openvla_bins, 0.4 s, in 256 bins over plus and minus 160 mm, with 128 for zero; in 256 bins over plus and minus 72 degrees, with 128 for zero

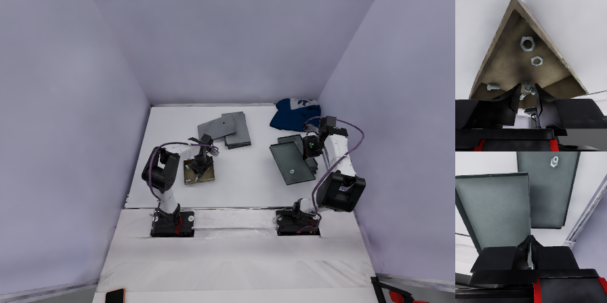R 386 28 923, -15 23 96, 97 -12 19, 2. L -160 121 1027, -1 51 86, 81 51 -29, 34. Camera 969, 0 -50 -87

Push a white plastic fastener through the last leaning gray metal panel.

162 115 123 131 131 128 0 128 128 128 128 128 128 94
